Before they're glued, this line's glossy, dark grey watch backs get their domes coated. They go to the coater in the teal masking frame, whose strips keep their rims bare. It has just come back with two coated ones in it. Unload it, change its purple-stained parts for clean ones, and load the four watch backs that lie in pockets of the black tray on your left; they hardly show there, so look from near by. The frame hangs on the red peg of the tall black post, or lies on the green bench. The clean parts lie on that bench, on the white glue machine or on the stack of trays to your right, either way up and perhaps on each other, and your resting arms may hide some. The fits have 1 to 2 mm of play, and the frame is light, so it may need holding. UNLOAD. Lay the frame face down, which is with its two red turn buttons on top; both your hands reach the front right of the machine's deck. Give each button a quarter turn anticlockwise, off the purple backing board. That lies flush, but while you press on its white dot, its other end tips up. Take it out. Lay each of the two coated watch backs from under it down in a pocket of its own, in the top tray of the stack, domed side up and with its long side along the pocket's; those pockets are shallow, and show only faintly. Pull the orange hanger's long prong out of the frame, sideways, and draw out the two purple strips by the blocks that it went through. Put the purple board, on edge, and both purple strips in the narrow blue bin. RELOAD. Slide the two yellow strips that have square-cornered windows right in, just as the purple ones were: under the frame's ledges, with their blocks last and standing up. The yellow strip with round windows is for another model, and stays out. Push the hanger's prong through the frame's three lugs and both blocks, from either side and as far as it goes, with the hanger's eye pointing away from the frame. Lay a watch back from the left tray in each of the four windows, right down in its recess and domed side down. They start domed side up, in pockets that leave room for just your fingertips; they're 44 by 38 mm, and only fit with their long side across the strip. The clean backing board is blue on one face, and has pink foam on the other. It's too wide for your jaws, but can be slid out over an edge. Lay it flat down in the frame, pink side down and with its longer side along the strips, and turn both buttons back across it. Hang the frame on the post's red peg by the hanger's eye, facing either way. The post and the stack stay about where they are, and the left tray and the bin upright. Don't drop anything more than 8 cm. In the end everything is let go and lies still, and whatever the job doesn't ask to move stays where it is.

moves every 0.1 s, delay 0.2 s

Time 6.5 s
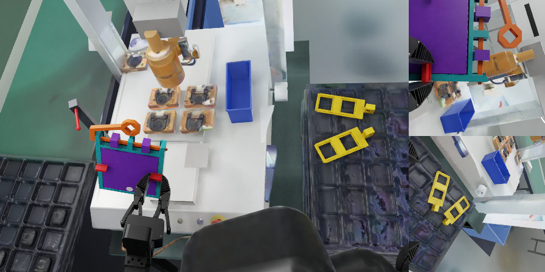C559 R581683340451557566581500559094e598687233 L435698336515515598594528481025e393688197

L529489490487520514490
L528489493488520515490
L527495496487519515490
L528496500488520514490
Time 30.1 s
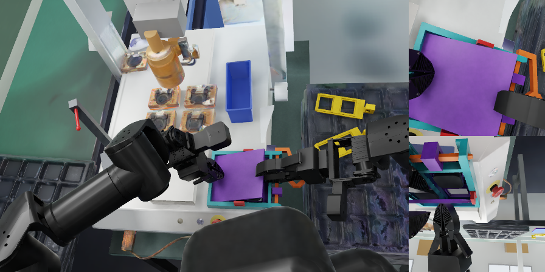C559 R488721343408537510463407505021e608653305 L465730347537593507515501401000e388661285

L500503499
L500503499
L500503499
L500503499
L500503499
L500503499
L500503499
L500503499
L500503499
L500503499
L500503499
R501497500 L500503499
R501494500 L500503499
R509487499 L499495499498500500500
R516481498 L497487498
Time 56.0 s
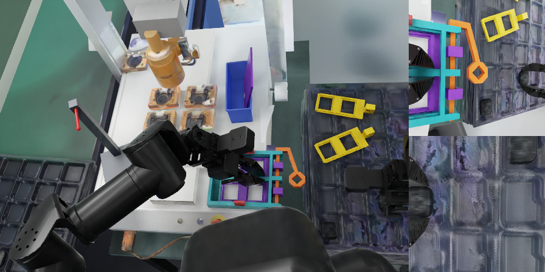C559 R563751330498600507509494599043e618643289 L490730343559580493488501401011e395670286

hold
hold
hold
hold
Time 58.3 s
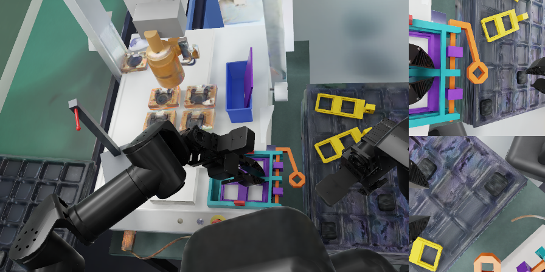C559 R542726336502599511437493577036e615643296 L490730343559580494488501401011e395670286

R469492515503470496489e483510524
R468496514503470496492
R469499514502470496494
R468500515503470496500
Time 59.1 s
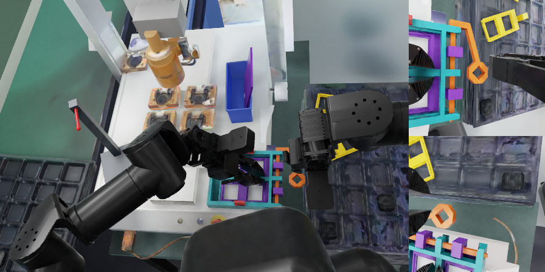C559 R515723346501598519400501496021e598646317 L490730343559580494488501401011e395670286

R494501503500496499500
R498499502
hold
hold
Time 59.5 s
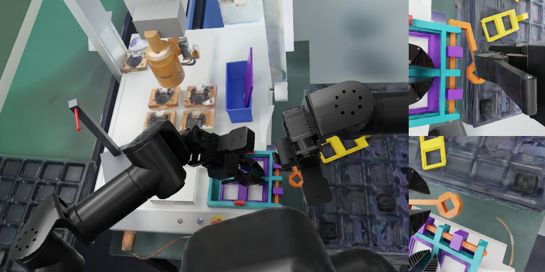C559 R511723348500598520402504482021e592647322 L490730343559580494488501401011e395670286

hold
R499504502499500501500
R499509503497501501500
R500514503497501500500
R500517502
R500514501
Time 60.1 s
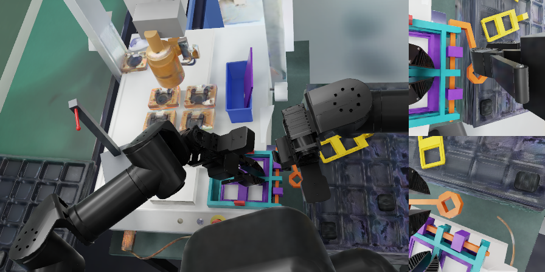C559 R510725349499598518402503482021e591648322 L490730343559580494488501401011e395670286

R500509500
R500504500499500500480
R500502500499501500480
R500501500500500500487
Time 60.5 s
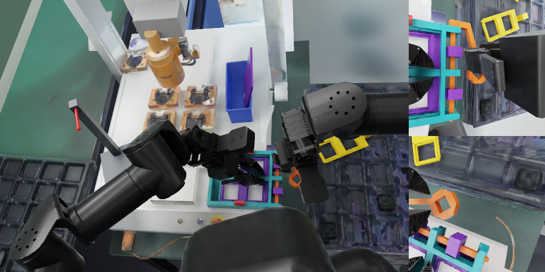C559 R510730350500599517402503483021e590649322 L490730343559580494488501401011e395670286

R500500500500500500491
R500500500500500500492
R500500500500500500492
hold
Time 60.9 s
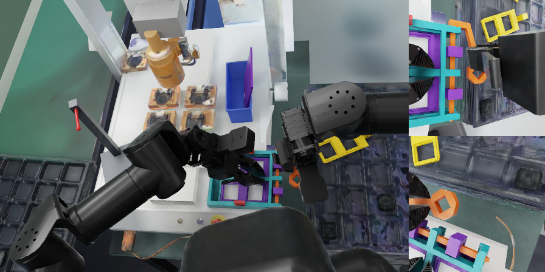C559 R510730350500599516401503483009e590650323 L490730344559580494488501401011e395670286

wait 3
R500501505
R501501511
R502500517
R503499522
R505499529
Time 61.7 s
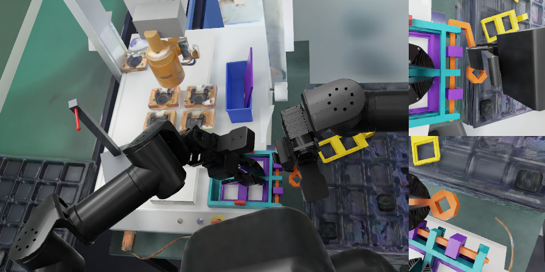C559 R510730351500599515402502481008e589649323 L490730344559580495488502401011e395670286

R507499534502502500493 L500500496
R509498540503503500492 L501500496
R510498542503503499492 L501501495
R511498543503504498492 L501501494
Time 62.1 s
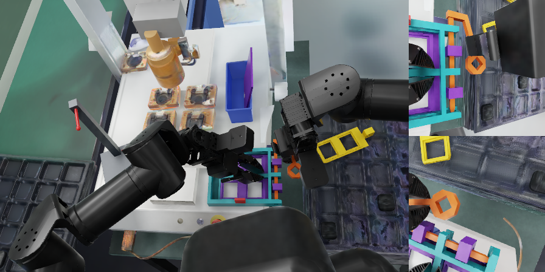C559 R510731358497599513402500479009e587649325 L490730346559580497490504401011e395670286

R513498544503504498492e489503505 L501501493497502500490
R514497547503504498492e487504506 L501501492497502500490
R500500500500500500492 L501501492
R500500500500500500492 L502501494
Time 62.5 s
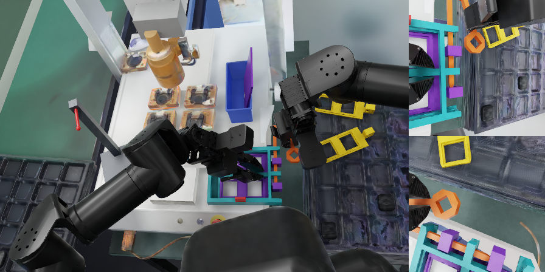C559 R510731368497599513402500478009e583648327 L489730346559580497489504401011e395670286

R499500488 L502501494
R499500491 L501501495
R498501494 L501501496
R498501495 L501501497
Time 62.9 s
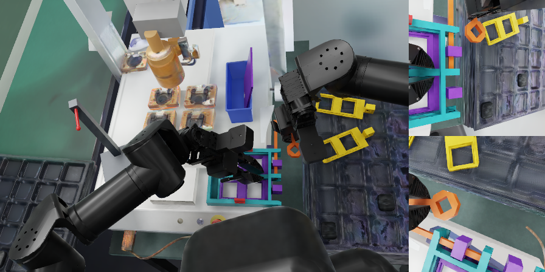C559 R511731370498599514402501479008e582649328 L489730345559580495489502401011e395670286

R498501495 L501501497
R498500496499499499493 L501501497
R498500497 L501501497
R497499498499499498493 L501501497
R497499499499499497493 L501501497
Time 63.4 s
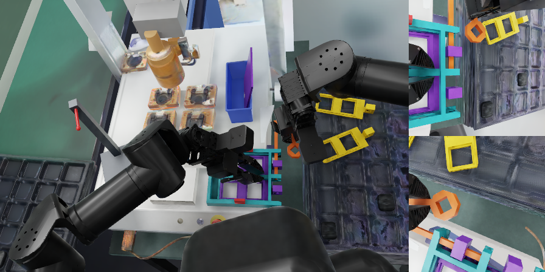C559 R511731370499599514402502479008e582649328 L490730345559580495488502401011e395670286

R497499500499499497493 L501501497
R497499501 L501501497
R498499500 L501501497
R498499500 L501501497
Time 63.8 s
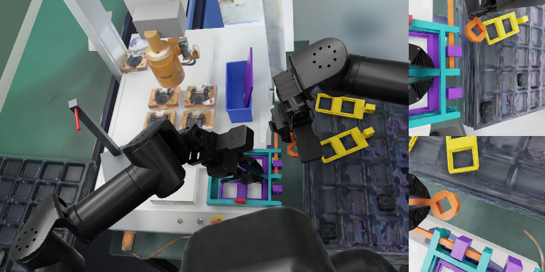C559 R511730370503599513403506478008e579648329 L490730345559580495488502401011e395670286

R498500500 L501501498
R498500499 L501501498
R498499499 L500501498
R498499500 L500501498
R498500500 L501501498
R498500500 L501501498
R498499501 L500501498
R498499502 L500501498
R498500503 L500501498
R498500504 L500501498
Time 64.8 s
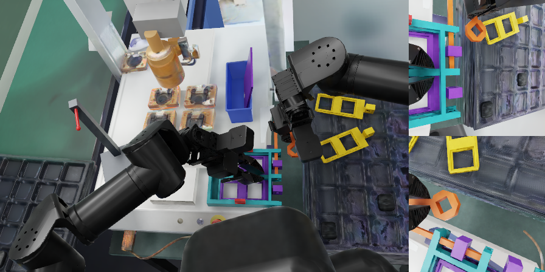C559 R511730370503599513403506478008e578648329 L490730345559580495488502401011e395670286

R499499504 L500501498
R499499505 L500501498
R499499505 L500501498
R499498506500501500493 L500501498
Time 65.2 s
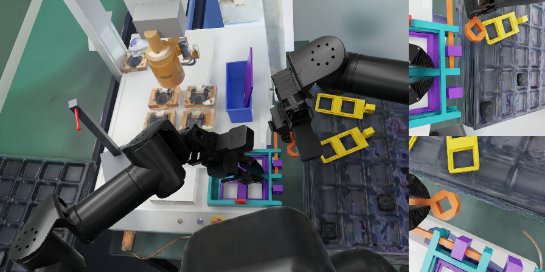C559 R511731371503599512403506477008e578648330 L490730345559580495488502401011e395670286

R499498507499500501493 L500501498
R500498508 L500501498
R500498508 L500502498
R500498509 L499502498
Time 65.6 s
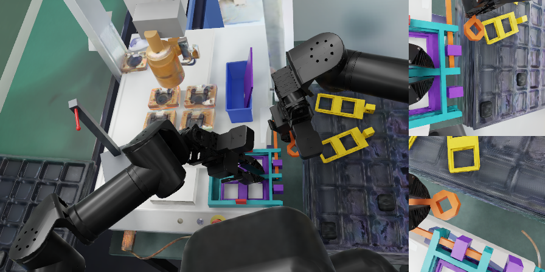C559 R511731371503599510403505476008e577648330 L490729345560580495488502401011e395670286

R500497509502500501493 L499502498
R500500500500500500493 L499502498
R500500500 L499502498
L499501498
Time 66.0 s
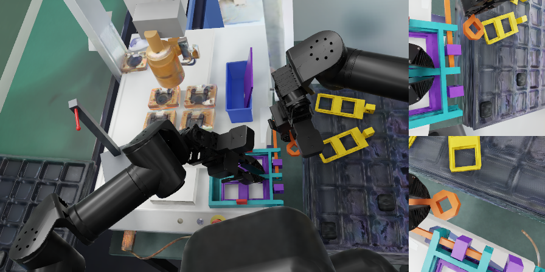C559 R511731371502600509403504474008e576648330 L490729345560580495488503401012e395670287

L500501498
L500501498
R501499501 L499501498
R503498502501502498493 L499501498
R504497502502504497493 L499501498
R505497502502504497493 L500501498
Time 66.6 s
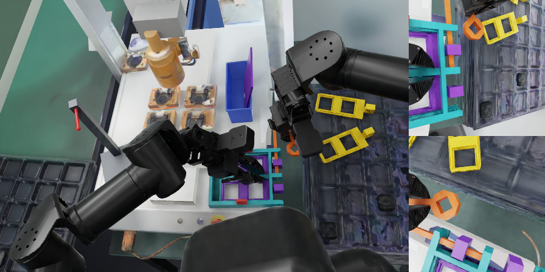C559 R511731371503600509403505475008e576648330 L490729345560580495488502401012e395670287

R505497505501504497493 L500501498
R506497508501503497493 L500501498
R506497512502502498493 L500501498
R506498515502502499493 L500501498
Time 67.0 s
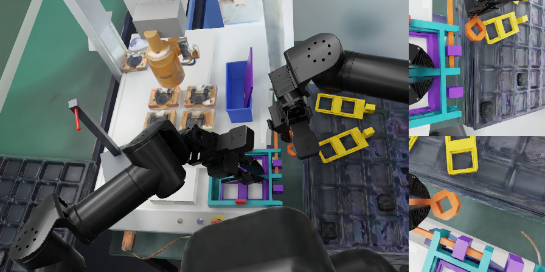C559 R511730371506599510403508479008e576648330 L490730345559580495488502401011e395670286

R506498515
R504499511
R503499507
R503499504
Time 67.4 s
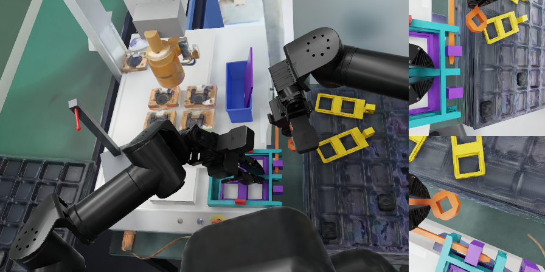C559 R512730375507599511402509480008e574648331 L490730344559580495488502401011e395670286

R502499502
R502499502
R502499502
R502500502
R502500502
R502500502
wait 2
R502500506
R502500511
R502500516
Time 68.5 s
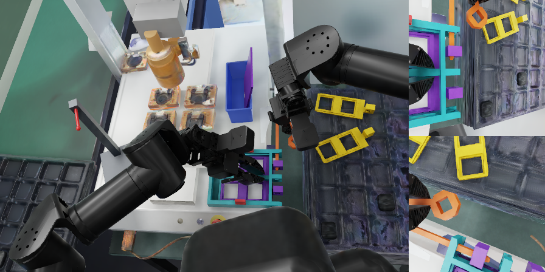C559 R513730376507599511402510480008e574647331 L490730344559580495488502401011e395670286

R502500516
R502500516
R501500516
R501500516
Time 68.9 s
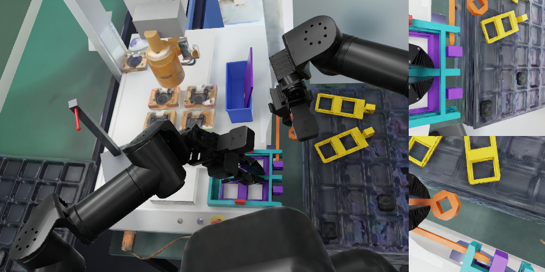C559 R514730383508599511402510480008e569647333 L490730344559580494488502401011e395670286

R501500516
R502500519
R501500522
R522499511500506501493
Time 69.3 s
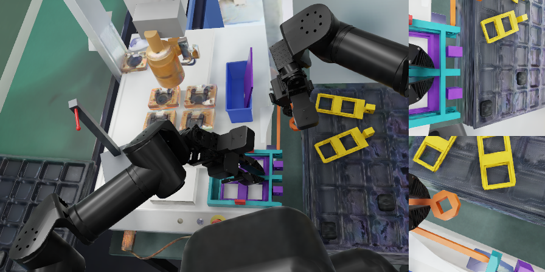C559 R515730390508599512402510481008e564646334 L490730344559580494488502401011e395670286

R543498499501511502493
R557501490501512503493
R555501484501511504493e561510475
R555502478501511504493e560511469
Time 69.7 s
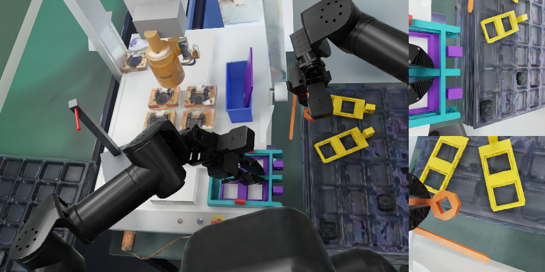C559 R529729394509599513401510492008e571646332 L490730344559580494488502401011e395670286

R553505474501512504493
R551507469500510503493 L499500500500500499491
R549509465500509503493 L499501500500500497491
R547510462501509503493 L499501501499499497491
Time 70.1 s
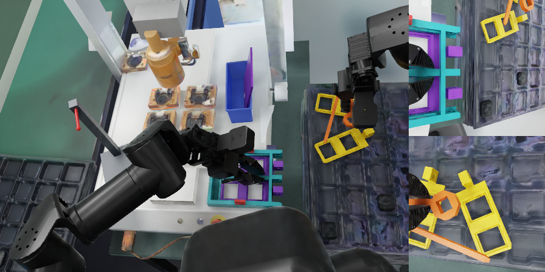C559 R554730386507599514401506510008e595647319 L490730344560580494488502401011e395670286

R547512460501509502493 L499501502499499497491
R546512459500508502493
R546513458500508503493
R532520469500506502493
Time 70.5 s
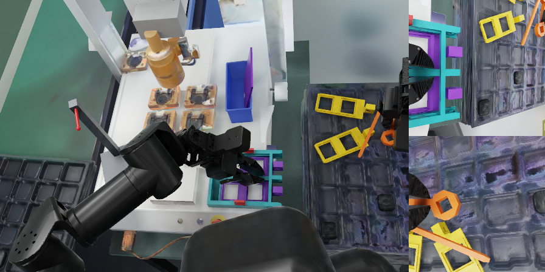C559 R573733374507599515403503523008e611645303 L490730344562578493488501401011e395671285

R518527479499504501493
R503524488
R500519494
R497512498
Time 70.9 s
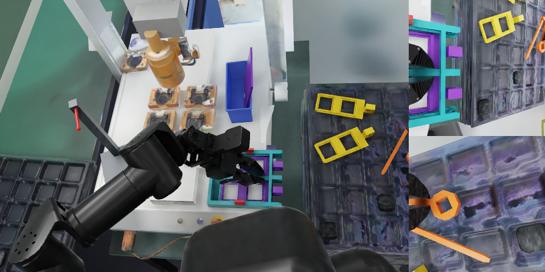C559 R588741362506599515405501532008e618641290 L490730344563577493488501401011e395671285

R497508497
R497504499
R496503499
R496502499
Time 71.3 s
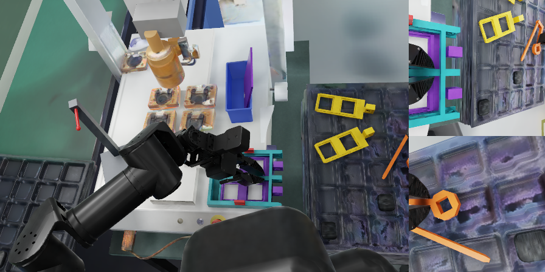C559 R589746361506599515406501533008e618642291 L490730344563577493488501401011e395671285

R497501498
R497501498
R496501498
R497501498
R498500499
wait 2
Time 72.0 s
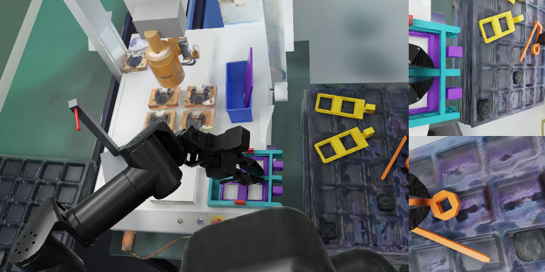C559 R589746361506599515405501533008e617643291 L490730344563577493488501401011e395671285

hold
R499500500500500500514
R499500500500500500513
R500500500500500500510
hold
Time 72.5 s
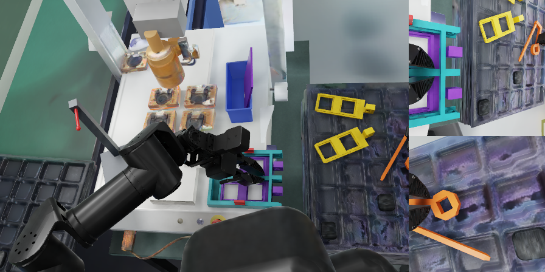C559 R588746361505599514405500533013e617643291 L490730344563577493488501401011e395671285

hold
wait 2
R500491499
R499482497
R480478493496507508500
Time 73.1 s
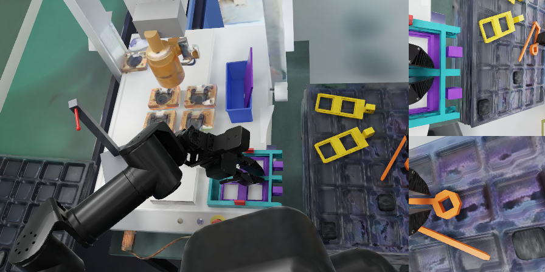C559 R588746360505599514405500533019e618642291 L490730344563577493488501401011e395671285

R461478487491515515500
R453484485489519518508
R449490484488520521508
R449493481486520521506
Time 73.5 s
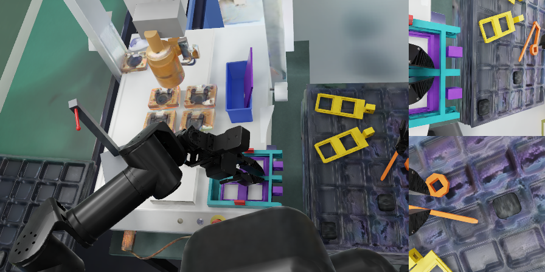C559 R577738356491599505413490547020e618641289 L490730344563577493488501401011e395671285

R449493481486521521500
R447493481486521521500
R448494480486521520500
R448494480486521521500
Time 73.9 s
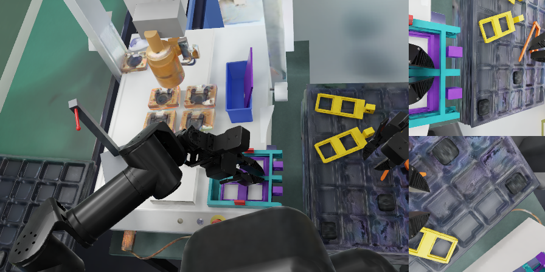C559 R554733349458591494439477575026e619641288 L490730344563577493488501401011e395671285

R448493479486520521500
R449494479486520521500
R447494478486521521500
R449495478486520520500
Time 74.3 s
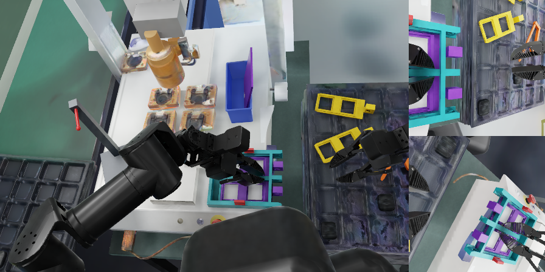C559 R531729342429571496474480594026e619643288 L490730344563577493488501401011e395671285

R451494478486518519500
R465496483490512514500
R477498487494507509500
R490499495497504504500
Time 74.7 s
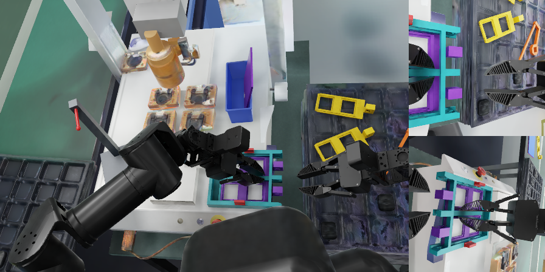C559 R510726336413548508507495600026e618646289 L490730344563577493488501401011e395671285

R497500496
hold
hold
hold
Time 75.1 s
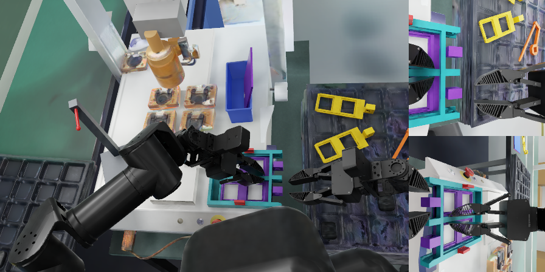C559 R506726333411543511512500599026e617648290 L490730344563577493488501401011e395671285

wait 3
R495504500499499501500
R489507501
R484510501
R482510502
R487508501
R493505501
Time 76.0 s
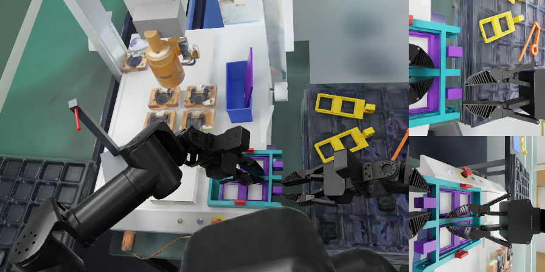C559 R501728334410542510511501599026e615651294 L490730344563577493488501401011e395671285

R497504501499500500474
R499502501499500500474
R500501500500500499482
R500501499500499499485
